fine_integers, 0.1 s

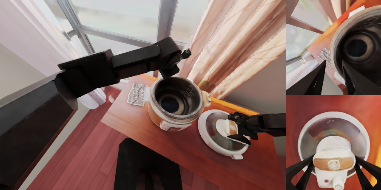R 320 -448 86, 9 22 -97, 91 -41 -1, 98. L 544 -77 275, 29 -14 -95, -88 -43 -21, 42. Base. Camera 218 24 624, 50 3 -86, 2 -100 -2
32002,-44823,8575,-25148,-16241,-2958,9803,54392,-7666,27472,-25794,16489,-5056,4228,0,0,0

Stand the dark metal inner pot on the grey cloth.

31808,-44765,8580,-25071,-16252,-2878,10000,54427,-7601,27476,-25795,16470,-5055,4230,0,0,5
